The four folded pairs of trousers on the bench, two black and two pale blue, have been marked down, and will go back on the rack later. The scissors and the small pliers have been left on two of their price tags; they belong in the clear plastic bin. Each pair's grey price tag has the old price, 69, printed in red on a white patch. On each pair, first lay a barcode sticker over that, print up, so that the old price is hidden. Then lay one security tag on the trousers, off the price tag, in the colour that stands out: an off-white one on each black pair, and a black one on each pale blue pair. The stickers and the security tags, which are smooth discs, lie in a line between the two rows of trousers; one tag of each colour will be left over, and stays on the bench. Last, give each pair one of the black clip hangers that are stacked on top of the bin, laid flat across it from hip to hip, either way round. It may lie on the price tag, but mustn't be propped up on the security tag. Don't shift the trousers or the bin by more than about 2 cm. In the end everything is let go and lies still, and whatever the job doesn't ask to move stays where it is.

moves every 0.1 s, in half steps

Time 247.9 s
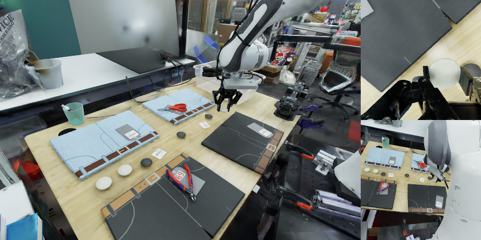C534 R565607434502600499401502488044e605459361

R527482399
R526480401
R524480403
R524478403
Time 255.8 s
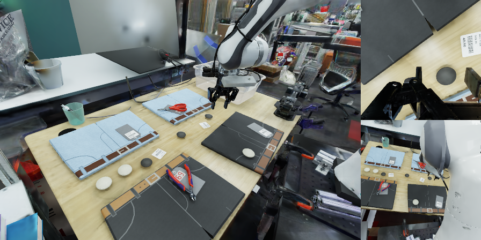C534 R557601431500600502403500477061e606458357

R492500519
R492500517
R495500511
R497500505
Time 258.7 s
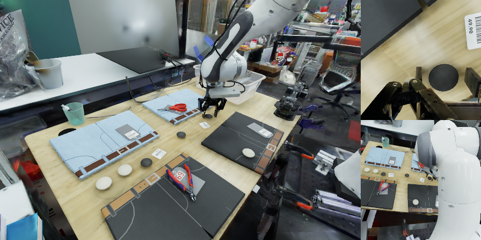C534 R550619438502600497403501476061e593473367

R495500511
R496498509
R496500507
hold
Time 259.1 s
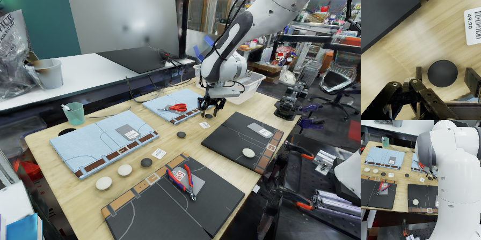C534 R550619440501600499403500476061e593474367

hold
hold
hold
hold
hold
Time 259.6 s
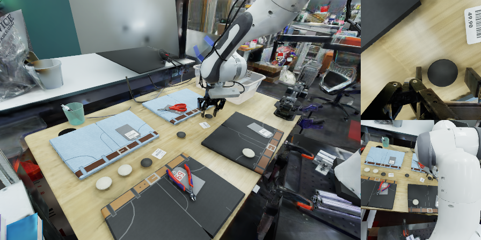C534 R549619440500600500403500476061e593474367

R502498498500500500460
R502498498500500500460
R502498498500500500460
R502498498500500500460
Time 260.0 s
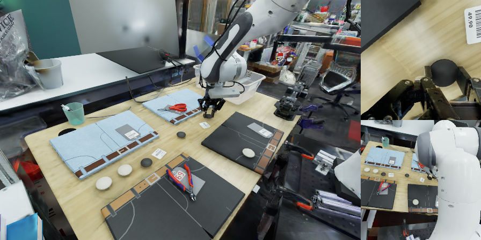C534 R549619440500600500403500476039e593474367

R503498497500500500462
R503498497500500500462
R503498497500500500462
hold
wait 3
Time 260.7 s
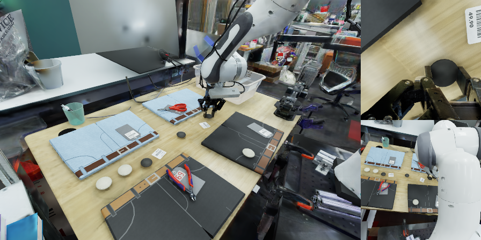C534 R550619440500600500403500476039e593473367

R497470495
R493442496
R475422494500496500490
R461410489500492500490
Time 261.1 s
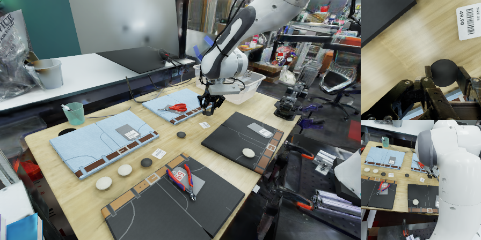C534 R547614440498600501403498475039e595471365

R442424483504484499490
R430442482506480499490
R420466482508476500490
R413482486510474500490
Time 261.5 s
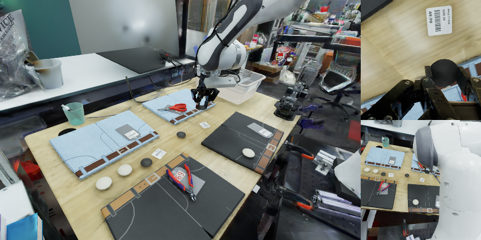C534 R536605436495600503406496465039e596467361

R408490491512470503490
R402496496514468503490
R399502502514468503490
R397504503516468504490
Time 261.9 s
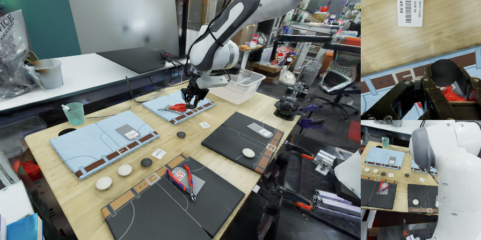C534 R523603432490599506413494451039e594468359

R394506505516468504490
R394508505516468504490
R392508504516468504490
R390508504516468504490
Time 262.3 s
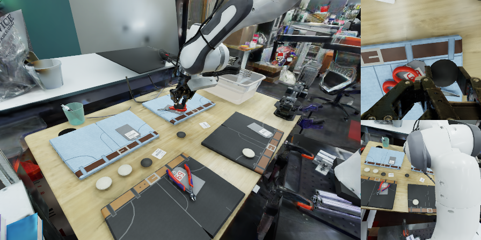C534 R509602429484598510422494438039e591472359

R391508502516468504490
R389508502518468504490
R389508502518468504490
R387508501517466506490
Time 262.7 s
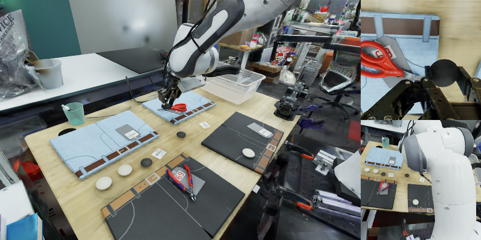C534 R496601427479597513431495428039e588476358

R387508501515466505490
R387508501515468505490
R387508501515468505490
R387510503515468505490
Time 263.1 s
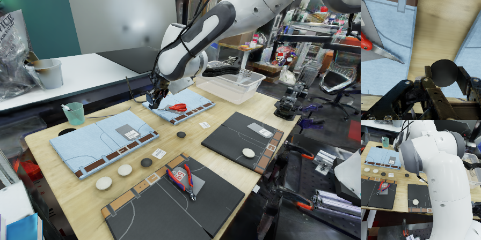C534 R480600424472595515446497416039e584483359

R385510503515468505490
R385512503515468507490
R385514503515468507490
R387518501515468505490
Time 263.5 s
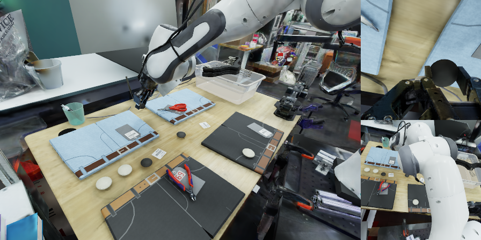C534 R465600422466593515459500409039e580491360

R415518505512476503490
R427534506510480502490
R438544504508484500490
R441548505506486499490
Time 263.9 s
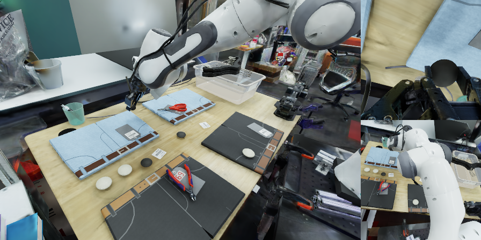C534 R457601421462591516467503406039e578499361

R454540504504490499490
R466540505504492499490
R476538507503494497490
R480536506503496497490
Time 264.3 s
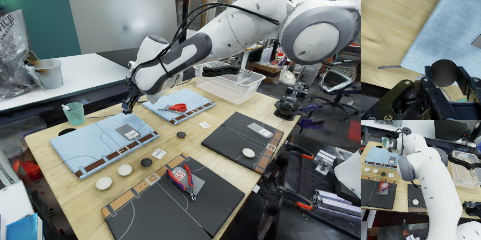C534 R452607421460590516470504405039e576507362

R483534504503496497490
R485534503
R487532501
R487532501
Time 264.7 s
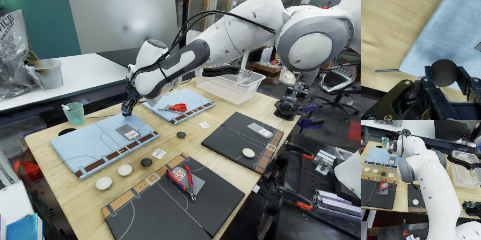C534 R451610421460590516470504405039e576510363

R487530501
R489524502
R489518502
R491514502
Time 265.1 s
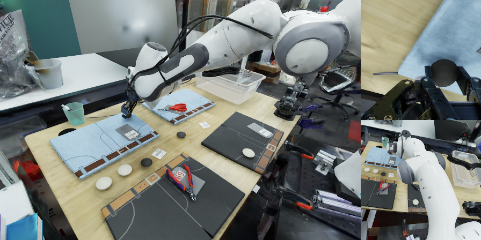C534 R451612421460590516470504405039e575513363

R492512500
R494512501
R494512501
R492510500
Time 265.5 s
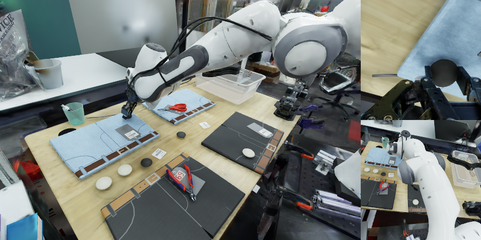C534 R451613421461591516472505404039e575514363

R491502502
R492498500
R494494501
R496494499
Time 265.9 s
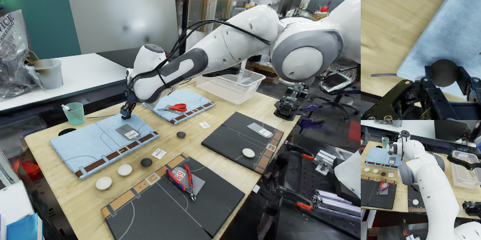C534 R450614421461591516472505404039e575517364

hold
hold
hold
hold
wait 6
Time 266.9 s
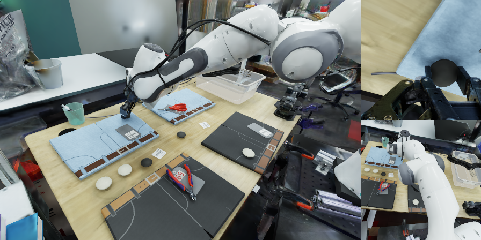C534 R450613421461591516471505404039e575517364

R504502499500500500518
R502502498500500500518
R502500500500500500518
R500498500500500500512
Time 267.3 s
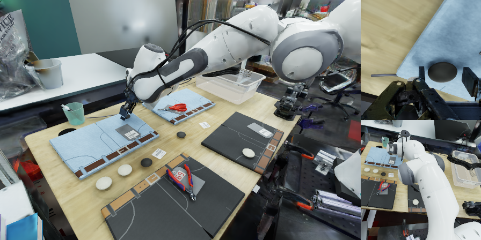C534 R450614421462591516471505404055e575517364

hold
hold
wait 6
R513472497
R526448496
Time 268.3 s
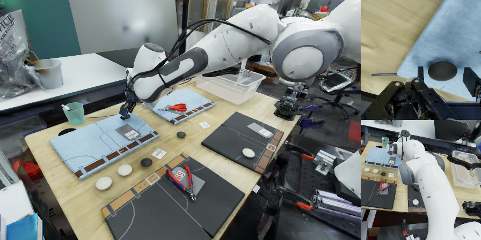C534 R450613422461591517471505404057e576515364

R547430500499496496500
R565424502499492494500
R582434510499482487500
R594448519496474481500
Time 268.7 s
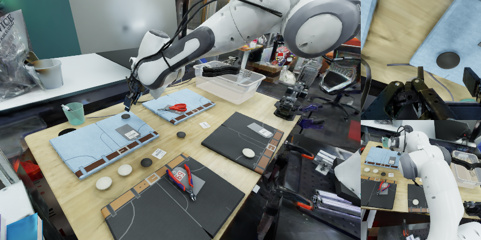C534 R457602424464592516474506404057e578502364

R601464527495470476500
R601472533496468474500
R596476536495468476500
R593478535495466476500
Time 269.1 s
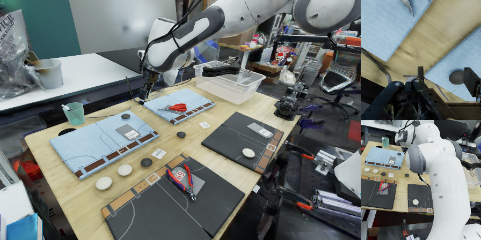C534 R471598431473596510487507401057e583493368

R591478535495466476500
R588478536495466476500
R586478536495466478500
R582478537495466478500
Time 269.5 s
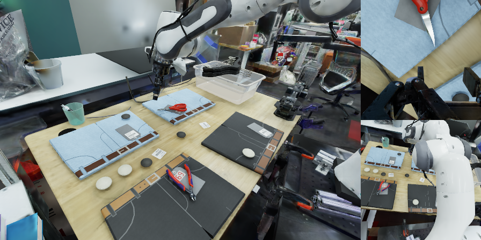C534 R484595439485599506503506400057e587488372

R556484523495474485500
R551484520495476487500
R543486518495478487500
R541486519496478489500
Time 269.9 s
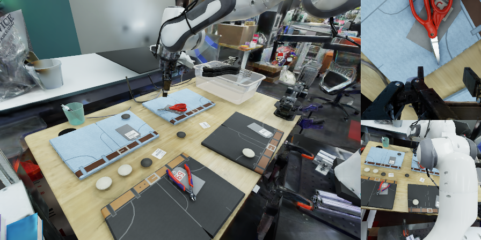C534 R493593443492600503513504401057e589486375

R529488517497482493500
R523488517497484493500
R522490513497486493500
R518490512497486493500
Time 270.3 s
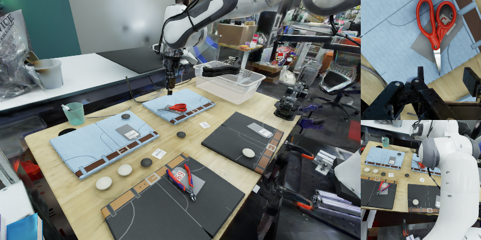C534 R498591445497600502519502402057e590486376

R515490514497486495500
R511490513497488495500
R511492513497488495500
R511492513499488496500
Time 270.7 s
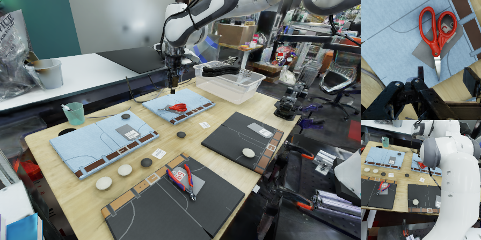C534 R501591447499600501522501403057e591485377

R510492512498488498500
R504494509498490498500
R501494506498492500500
R497496503498494500500
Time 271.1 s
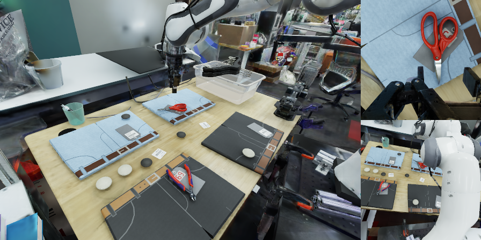C534 R502590448501600501524501403057e591485377

R495496503
R495496503
R495496503
R495498503
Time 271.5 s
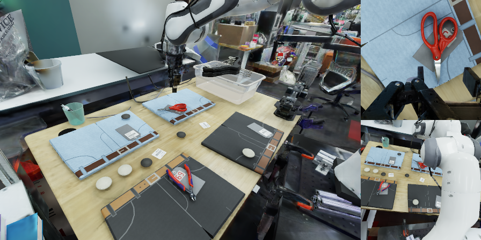C534 R502589448501600500526500403057e591485377

R495502503
R495504503
R496506501
R496506501
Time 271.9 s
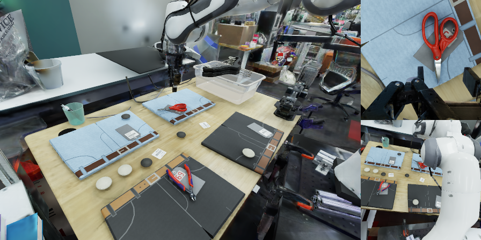C534 R502589448501600500527500404057e591486378

R496506499
R496504499
hold
hold
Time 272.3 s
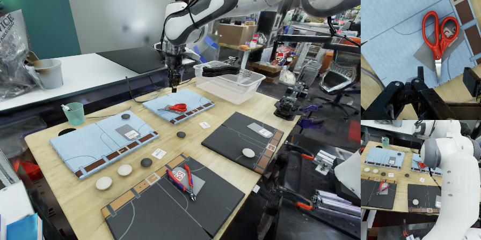C534 R502590448501600500527500404057e591486378

hold
hold
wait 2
R491522494500498500484
R482546488500496500484
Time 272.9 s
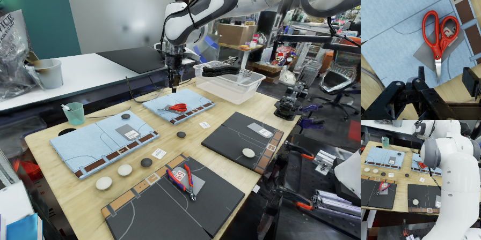C534 R501591448501600500527500404050e591487378

R475568482500492500486
R467582482502490502500
R471562493503492503500
R474558498503492503500
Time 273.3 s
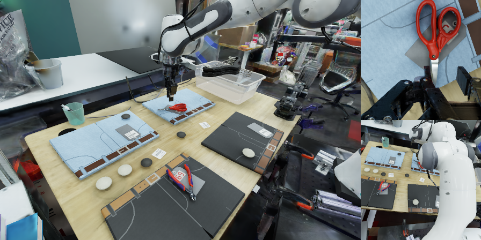C534 R499601444501600498530498405040e588493379

R477550501505494503500
R477546501505494503500
R481536502506494501500
R483532502506496501500
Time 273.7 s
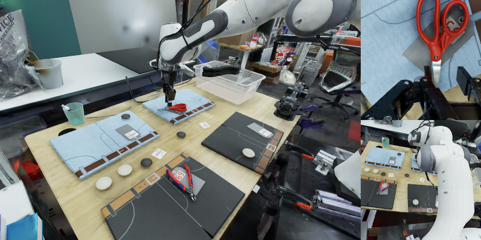C534 R497608444501600498532498405040e587497379

R487528505506496501500
R488526506506498501500
R488524506
R488524506
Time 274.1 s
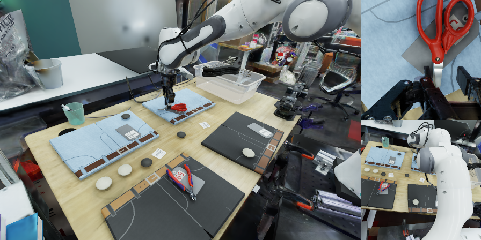C534 R497611443502600498532498405040e586500380

R488522506
R488522506
R489518504
R491512504
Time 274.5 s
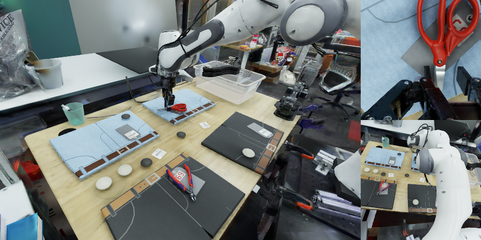C534 R497614444502600498532498405040e586502380

R491508504
R491504504
R491502504
R491502504
R491502504
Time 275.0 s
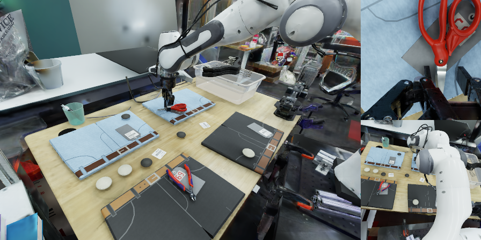C534 R496614444501600499532498405040e585503380

R493504503
R497504503
R501502504
R503500505
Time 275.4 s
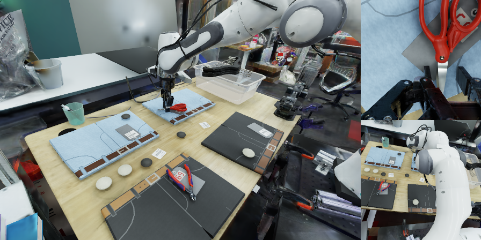C534 R495615443500600499533499406040e585503380

R505498505
R503498505
hold
hold
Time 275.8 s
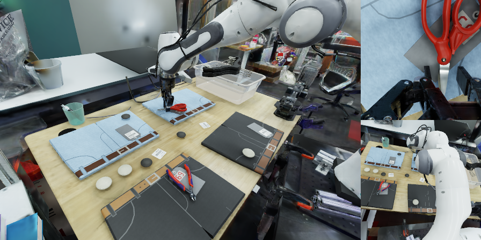C534 R495615444501600501533500406040e585503379

hold
hold
R500500498500500500460
R500500498500500500460
R500500498500500500463
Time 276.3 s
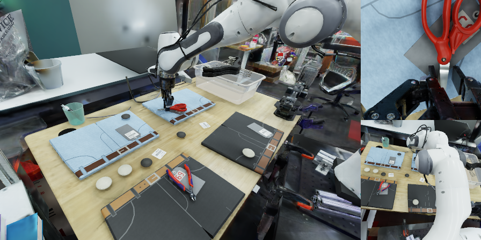C534 R495615444501600501533500406023e585503379

R500500498498500500473
R502500498498500500483
R502500498498500500485
R502500500498500500485
R502500500498500500485
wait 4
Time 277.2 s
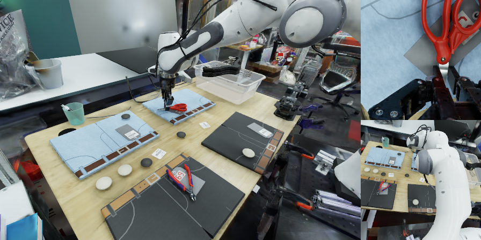C534 R496615444501600501533500406016e585503379

R504472499
R507446497
R525428497500496502490
R548418495500492500490
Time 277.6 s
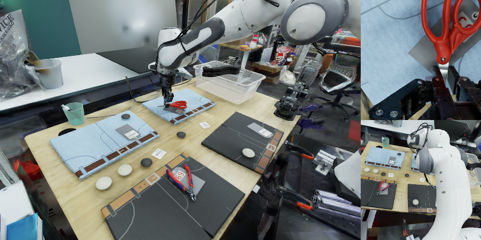C534 R495611445500600501533501406016e586501380

R580434491498484500490
R603452488498478498490
R614474485498474500490
R617486481500472500490
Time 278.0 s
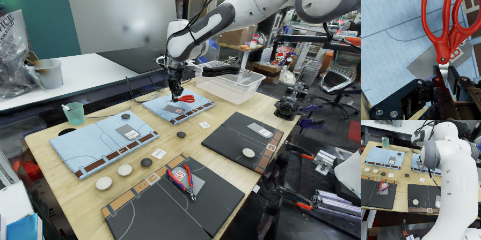C534 R505604448501600500540500408016e590490379

R618492477500470502490
R614490475500470502490
R613488472499470504490
R611484474499470504490
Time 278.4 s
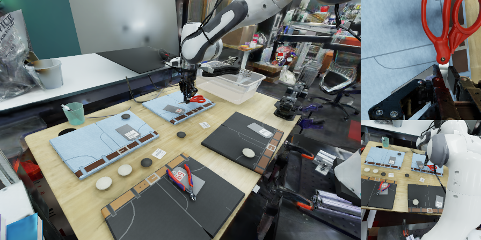C534 R522605449502600500553499415016e597480380

R611484474501470504490
R611484474501470504490
R609484473501470504490
R609486473501470504490
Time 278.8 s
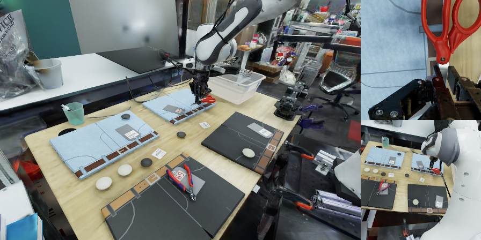C534 R535605449502600500562498422016e603473380

R608486475501470504490
R606486475501470504490
R606490475501470504490
R602496476501470504490
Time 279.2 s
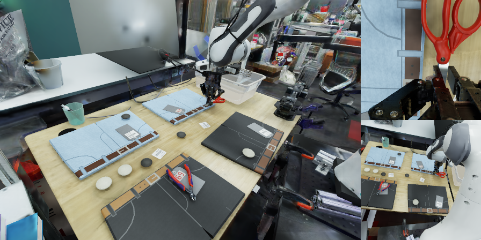C534 R552606449502600499573498432016e610467380

R573494476501478504490
R557508476503484505490
R545518475503486505490
R538526476503488505490
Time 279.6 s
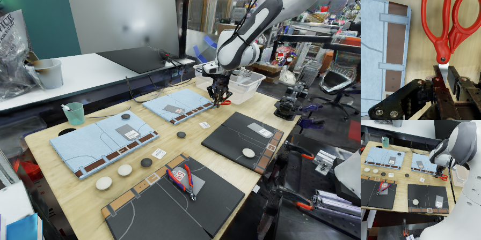C534 R560609448502600499578498437016e613465381

R529520480503490505490
R520520484503494505490
R511522488503494505490
R507524489502496502490
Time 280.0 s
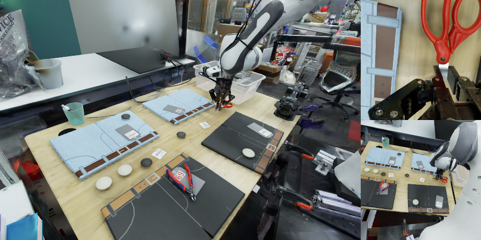C534 R563612447502600499579498438016e613466382

R507524489
R504522491
R501520494503496505490
R501518496503496505490
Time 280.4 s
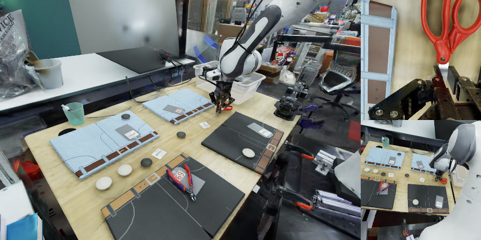C534 R564615447502600499579498438016e612467383

R501516496503496505490
R501510496503496505490
R501506496503496505490
R499502496
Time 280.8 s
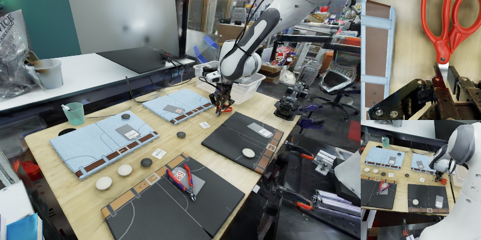C534 R564618447502600499579498438016e612468384

R499500496
R499498496
R501498496
R503500495
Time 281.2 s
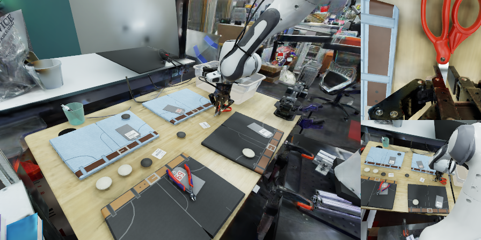C534 R563618447501600500579499439016e612468384

R506500493
R506498493
R503496495
R501494496
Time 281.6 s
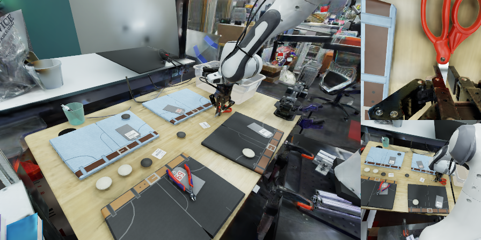C534 R564619446500600500580500440016e612468384

R500492498
R500492498
R500494498
R502496498
